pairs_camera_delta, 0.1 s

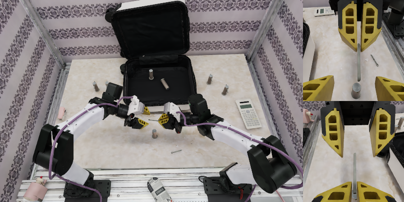R 40 87 898, -91 11 39, 13 -83 54, 3. L -20 77 906, 91 31 27, -12 84 -53, 44. Camera 977, -4 -54 -84

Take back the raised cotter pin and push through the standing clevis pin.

R: grip=-3 | L: position x=+2 y=-1 z=-5 rotation rx=-0.1 ry=+1.3 rz=+0.1 grip=+1
